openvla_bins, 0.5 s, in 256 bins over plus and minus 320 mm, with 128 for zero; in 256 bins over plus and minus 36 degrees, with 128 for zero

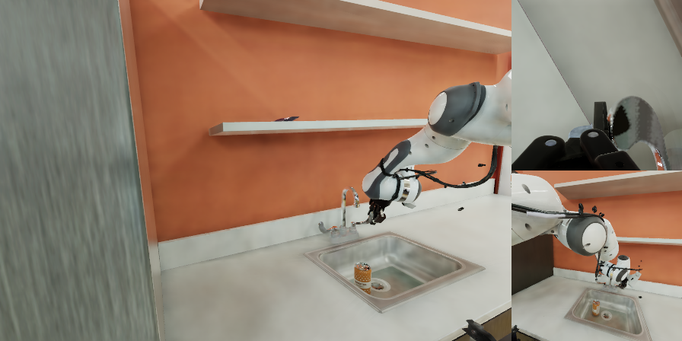R 517 213 1104, -3 76 64, -14 63 -76, 50. Camera 590, -4 -99 -15

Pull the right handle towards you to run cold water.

118 131 110 127 164 159 146
